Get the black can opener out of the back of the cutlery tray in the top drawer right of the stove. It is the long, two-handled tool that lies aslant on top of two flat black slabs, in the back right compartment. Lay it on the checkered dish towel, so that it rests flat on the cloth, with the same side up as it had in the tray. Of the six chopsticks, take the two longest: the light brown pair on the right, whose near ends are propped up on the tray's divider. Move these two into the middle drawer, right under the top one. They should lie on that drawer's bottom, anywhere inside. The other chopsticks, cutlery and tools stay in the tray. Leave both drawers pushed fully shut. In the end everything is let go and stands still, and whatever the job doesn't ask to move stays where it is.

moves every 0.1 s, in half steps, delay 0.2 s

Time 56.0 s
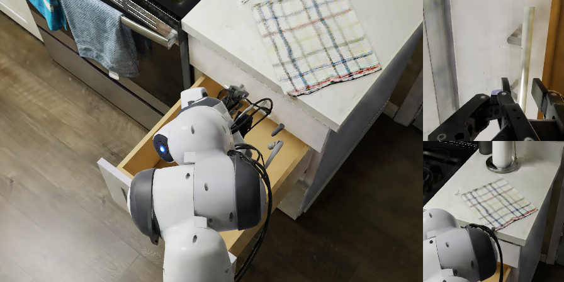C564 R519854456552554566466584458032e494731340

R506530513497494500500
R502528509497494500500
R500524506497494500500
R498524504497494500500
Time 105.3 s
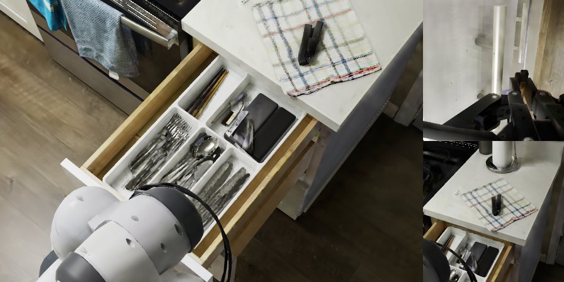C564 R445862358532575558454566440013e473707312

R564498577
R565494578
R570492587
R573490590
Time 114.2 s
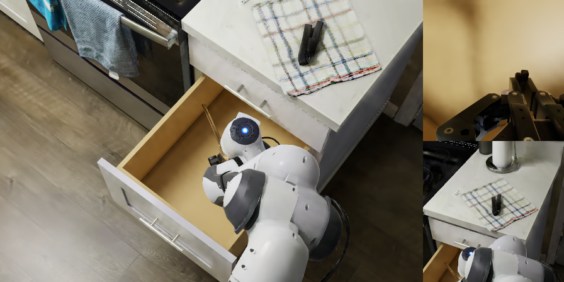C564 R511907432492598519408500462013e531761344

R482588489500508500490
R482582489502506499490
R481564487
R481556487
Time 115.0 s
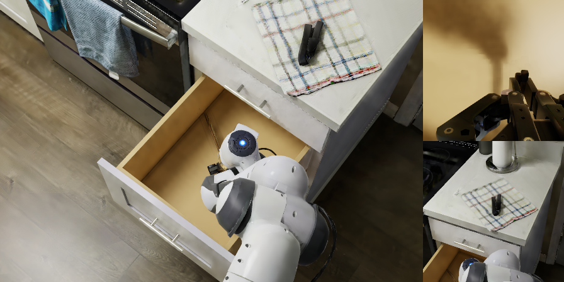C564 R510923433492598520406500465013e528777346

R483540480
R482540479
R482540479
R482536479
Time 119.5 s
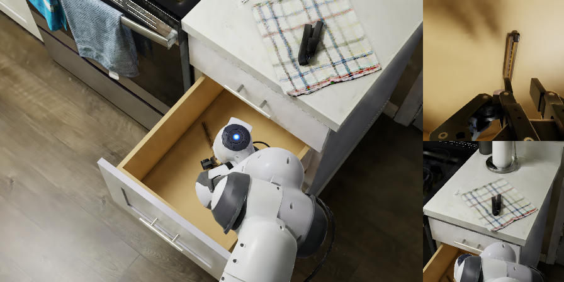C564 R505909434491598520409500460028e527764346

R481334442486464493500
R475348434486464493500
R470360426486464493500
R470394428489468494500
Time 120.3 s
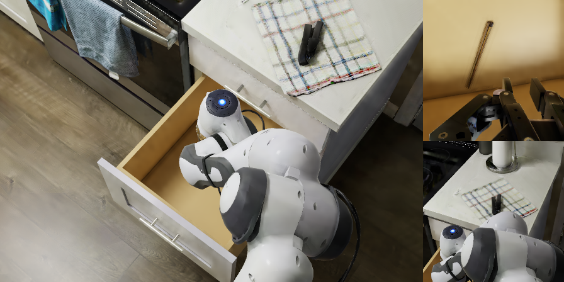C564 R496873424492599511423501436028e530733335

R508490491
R507488496
R504488499
R503488500
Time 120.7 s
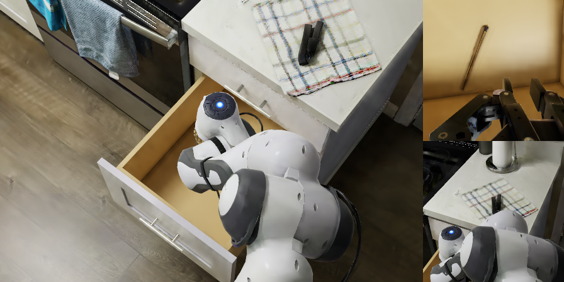C564 R496872421492599510425500434028e530730334

R502490499
R502494499
hold
hold
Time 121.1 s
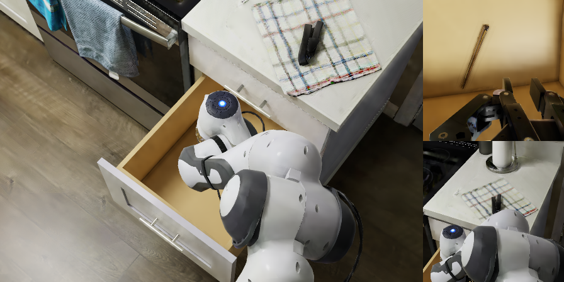C564 R496870421491599510426500433028e530729333

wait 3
R493500495502498496500
R487496488506496492500
R471488470515488481491
R458480457523482472491
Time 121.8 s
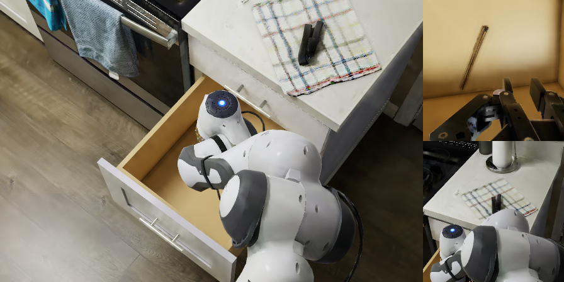C564 R496870420492599509426500433028e529728333

R444472445529480464486
R436464436532478461494
R451462453526486472495
R450464451527492476496
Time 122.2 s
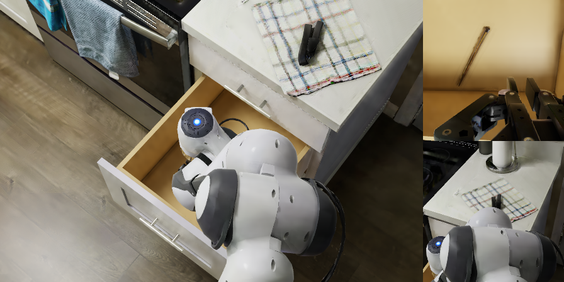C564 R491870413503599517434515426015e519723332

R450470448527496479500
R450482443527498479500
R439488433527500479500
R440490431528502478500
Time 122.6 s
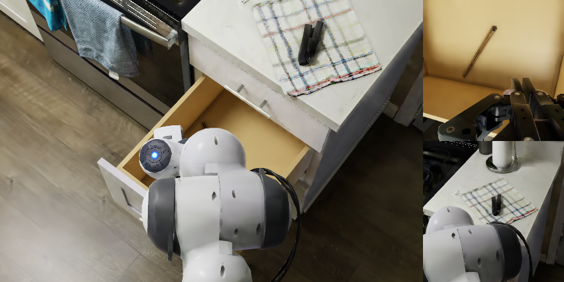C564 R484867406517594529443534425008e501715329

R438490429530502477500
R454490447525502483500
R451490447525502483494
R448490447527502482494
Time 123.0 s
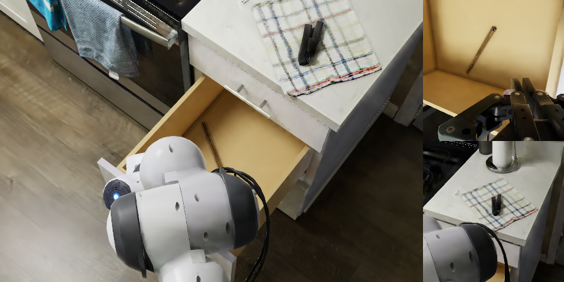C564 R475867395528587540448549430008e489712325

R441492438528502481495
R447492451525500486500
R444506451525500486500
R445520449528502484500
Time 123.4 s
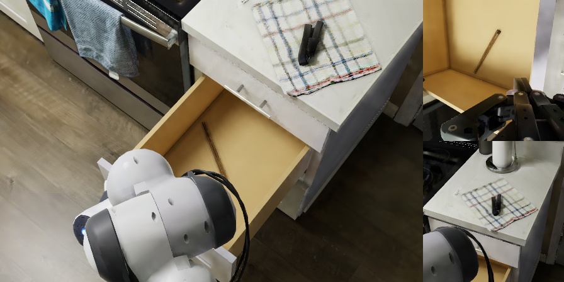C564 R469866386538579549453561437002e481711321

R453526456522502486498
R460560469519500489498
R473586487515500493498
R484606503515502495498
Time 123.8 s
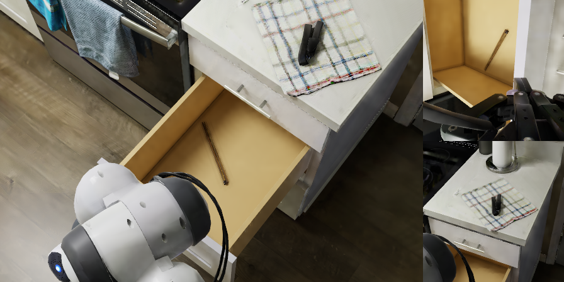C564 R462866378545567558461574445002e472714320

R487620519513500497498
R491628529511498498498
R488602529508498501498
R492578533507498502498
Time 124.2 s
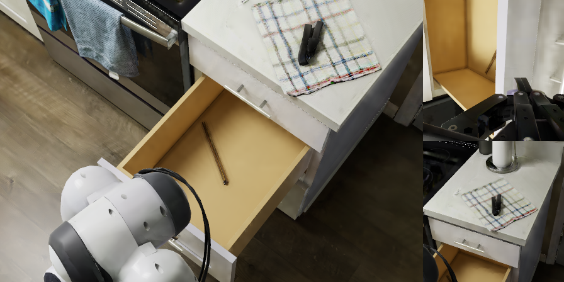C564 R463876377549562561464578449002e466722325

R495552536507498505498
R499534541507496505498
R501526541505496506498
R504524539505496506498
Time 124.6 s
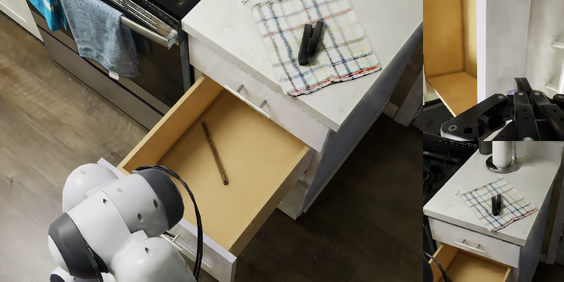C564 R465885380551560561465580451002e463731330

R506526537502496506498
R514530546501496507498
R526530560501496507498
R541530581501498507498
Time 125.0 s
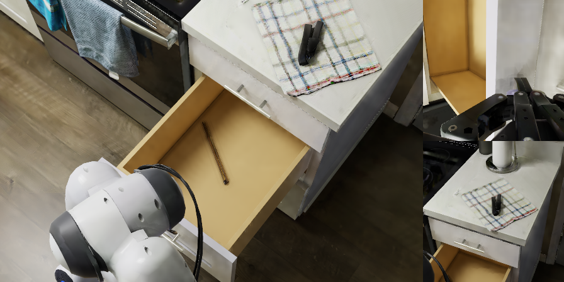C564 R467884384551559563466581452002e464732331

R554530596501498507498
R554528596501498507498
R557528599500498506498
R557528599
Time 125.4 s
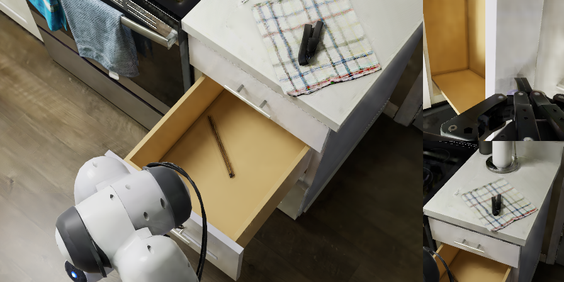C564 R473884392550559563465581453002e467732333

R557528599
R542528582497496503498
R542528582497494503498
R545528585497494503498
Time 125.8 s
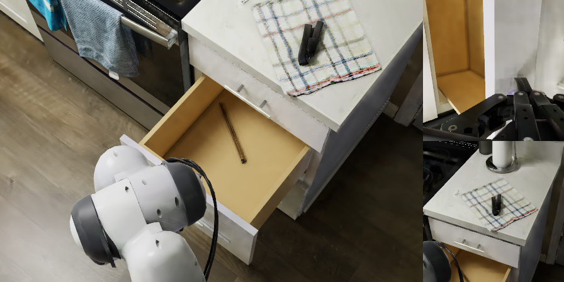C564 R481884402551559563463581454002e472733336

R549530590497494503498
R541530581497494503498
R545530585497494503498
R549530590497492503498
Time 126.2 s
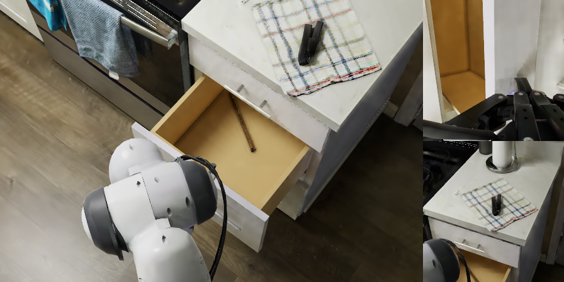C564 R488884412551559563463581454002e476735339

R553530594497492503498
R544530584497492503498
R546530587497492503498
R548530588496492501498
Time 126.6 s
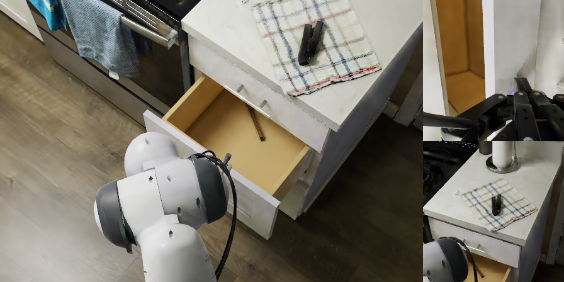C564 R495884421551559563462581454002e480738341

R552530593496492501498
R542530582498492501498
R545530585498492501498
R548530588498492501498
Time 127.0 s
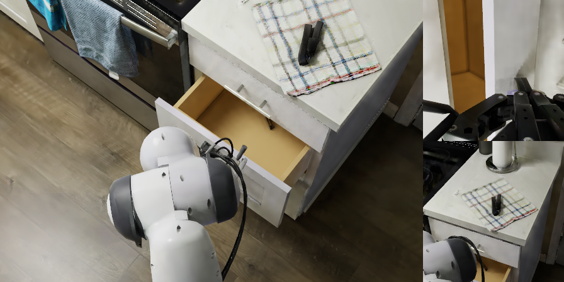C564 R503884431551560562462580454002e485741344

R549530590498490501498
R553530597498490501498
R553530597497490500498
R548530588497490500498
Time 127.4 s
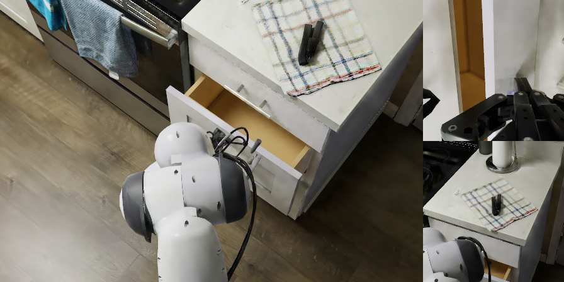C564 R510884441551560562462580454002e490745346

R541530581498492501498
R532530570498492501498
R524530558498492501498
R516530549496492501498
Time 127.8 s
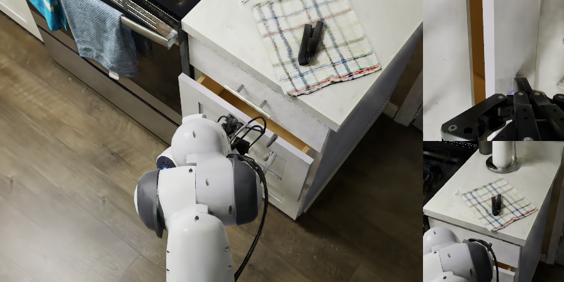C564 R519884453551559563462581454002e495751349

R510530539496494501498
R506530534496494501498
R502532530497492503498
R502532530497492503498
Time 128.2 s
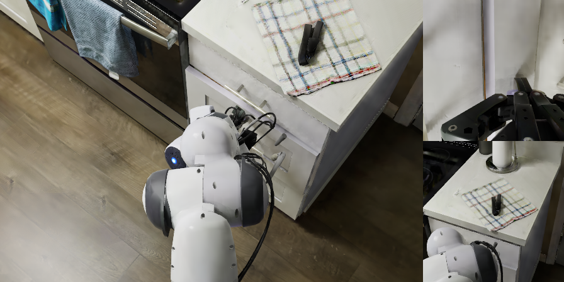C564 R523884457551559562463581454002e498755350

R502530527497492503498
R501530526497492503498
R501530523498492501498
R497530518498492501498
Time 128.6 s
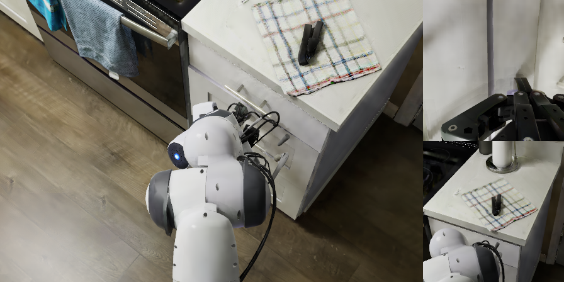C564 R524885460551559563462580454002e499757350

R495528515497492500498
R496528514497494500498
R496526514497494500498
R496526514498494501498
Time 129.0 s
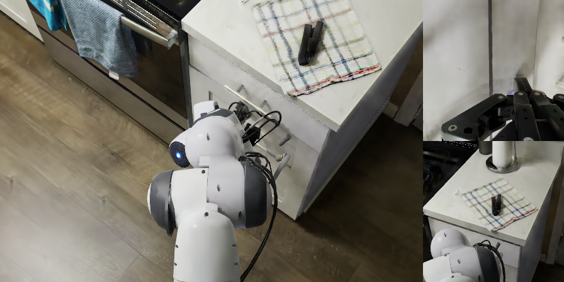C564 R524885460550560563462580454002e499758350

R496526514498492501498
R496524514498494501498
R498516513
R498506513
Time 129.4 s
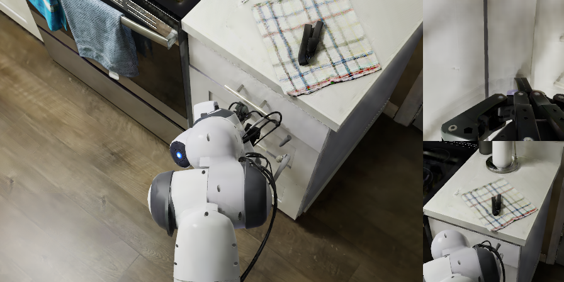C564 R524888461549561562462579452002e499759350

R499500511
R501496510
R502494509
R504492507
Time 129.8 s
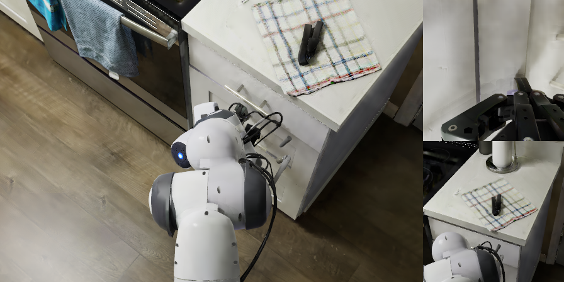C564 R523889461548561563462579451002e499761351

R504492507
R504492507
R504492507
R504492507
R504492507
R493488492
R482486476
R466478452
R450472427
R436466405
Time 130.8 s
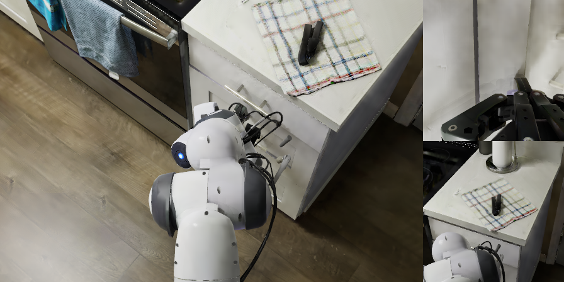C564 R523889461548561563463579451002e499761351

R445464413
R447444406503504497518
R452428399502504499518
R456410398502504499537
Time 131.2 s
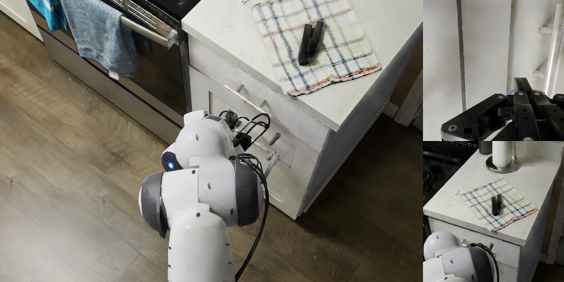C564 R515888454547561564464579450005e494754349

R459398398503504500528
R467404410503504500527
R476418418503504500518
R485442431503504500509
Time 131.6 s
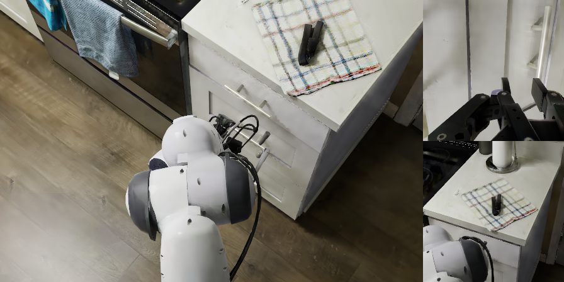C564 R510881447547561563464579450037e491745346

R490462443
R492476451
R490482458
R490482461
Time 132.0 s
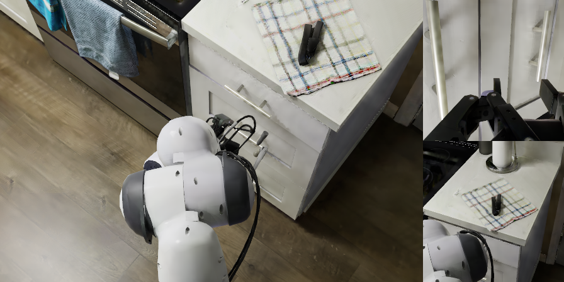C564 R509874443547561563464579450050e490737343

R488482465
R488484465
R492494467
R499504469
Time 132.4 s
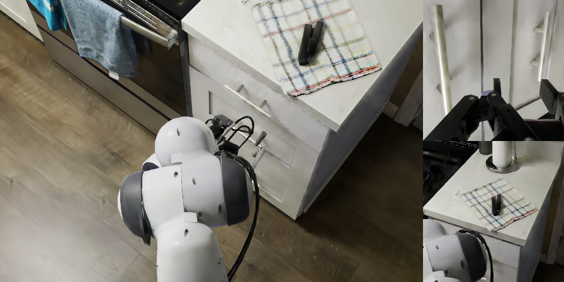C564 R508872442548560564463580452050e489736342

R503510476
R505512488
R503508497
R501506504
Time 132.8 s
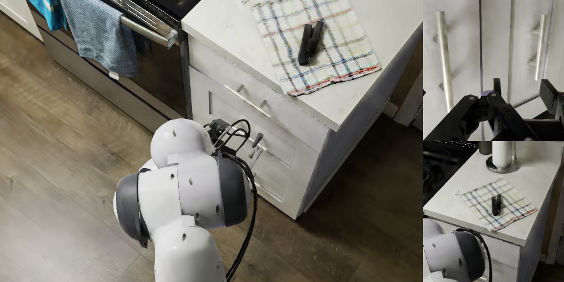C564 R508871437549560563463580452050e488733341

R500504506
R501504507
R501504507
R501504507
R501504507
R500504506
R498504504
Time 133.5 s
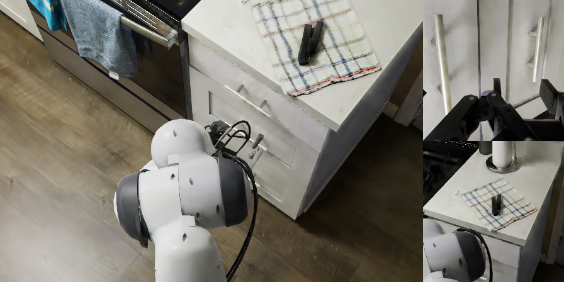C564 R508871437548560563463580452050e489733341

R500506503
R498506501
R500506500
R500506500
hold
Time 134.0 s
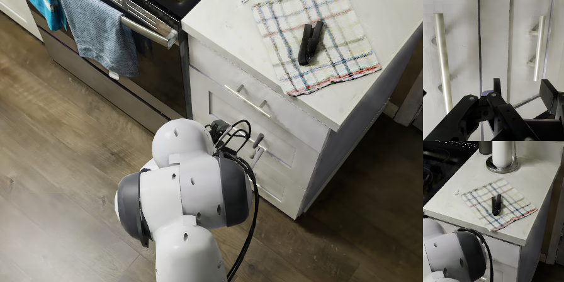C564 R508871438548560564463580453050e489733341

hold
hold
hold
hold
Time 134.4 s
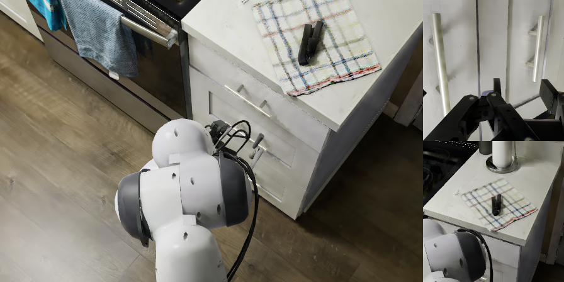C564 R508872438548560563463580452050e489734341

hold
hold
hold
hold
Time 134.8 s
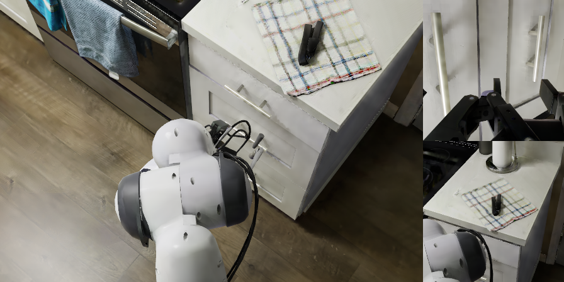C564 R508872438548560563463580452050e489734341

hold
hold
hold
hold
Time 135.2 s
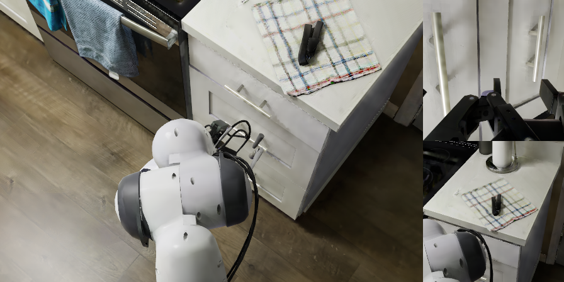C564 R508872438548560563463580452050e489734341

hold
hold
hold
hold
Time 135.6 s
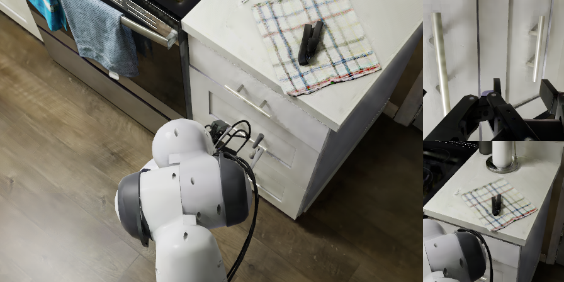C564 R508872438548560563463580452050e489734341

done
